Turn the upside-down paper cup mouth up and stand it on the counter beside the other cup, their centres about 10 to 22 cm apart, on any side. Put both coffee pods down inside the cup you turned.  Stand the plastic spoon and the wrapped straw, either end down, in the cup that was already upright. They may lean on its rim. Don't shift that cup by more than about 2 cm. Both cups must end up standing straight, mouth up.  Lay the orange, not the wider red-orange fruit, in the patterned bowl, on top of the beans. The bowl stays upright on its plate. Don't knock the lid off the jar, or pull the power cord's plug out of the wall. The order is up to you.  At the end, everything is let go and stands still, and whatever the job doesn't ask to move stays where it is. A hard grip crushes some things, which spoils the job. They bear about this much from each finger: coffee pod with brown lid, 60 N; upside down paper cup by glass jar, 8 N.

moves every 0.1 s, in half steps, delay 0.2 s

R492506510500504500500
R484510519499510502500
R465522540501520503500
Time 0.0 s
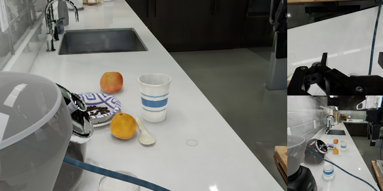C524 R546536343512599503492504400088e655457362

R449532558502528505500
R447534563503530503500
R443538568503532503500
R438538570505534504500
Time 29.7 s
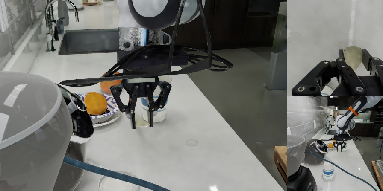C524 R496584405505597478402500479037e583453379

R476346529449496488490
R476350529449496488490
R490370537448496486490
R503392546448496486490
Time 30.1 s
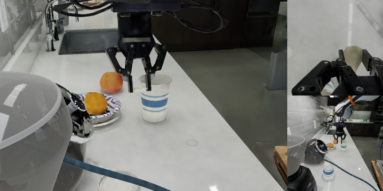C524 R495562407508590457402499478037e584453382

R525432557450498485490
R541462565454498486490
R541484559462498487490
R537510558460498487490
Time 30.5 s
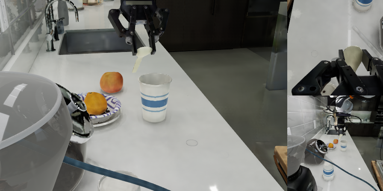C524 R501546413513575435402498478037e581457390

R532530556456498485490
R516558553453498484490
R502582555450498485490
R492576546462498487490
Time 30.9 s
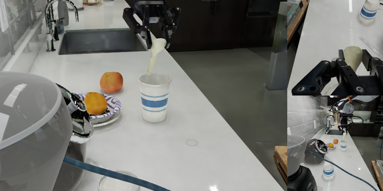C524 R507547419516561422402499478037e577464399

R489582545464496488490
R489580543466496489490
R490574541474496490490
R490572541484496492490
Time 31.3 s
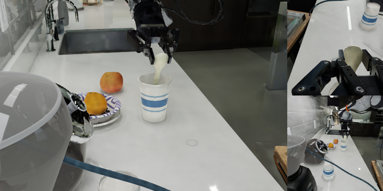C524 R507560424519541411402499479037e569479412

R491550533491496494490
R491526522497496497490
R493510517499496497524
R495502513500496496524
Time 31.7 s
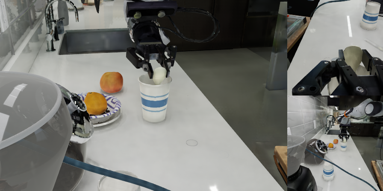C524 R507567427519536409402499479037e566488417

R498502510500498496524
R498506510500498496516
R499504513500498494506
R498498516
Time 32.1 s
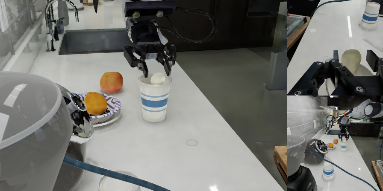C524 R506566428520536409403498478061e565491418

R496478526
R494458538
R489438549
R486428559
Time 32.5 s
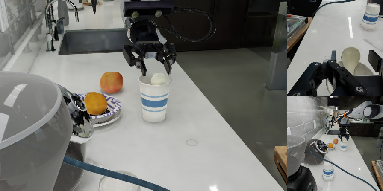C524 R506564430522535409403499477060e565493419

R484448545
R486474529
R489496513
R488506502
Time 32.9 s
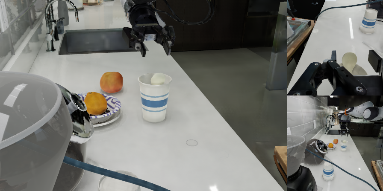C524 R506555437522536409403499477060e565497422

R488504497
R490502498
R492498499
R496498500
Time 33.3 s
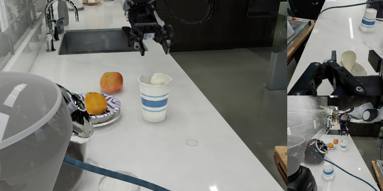C524 R505556437522536409403500477060e565500423

hold
hold
hold
hold
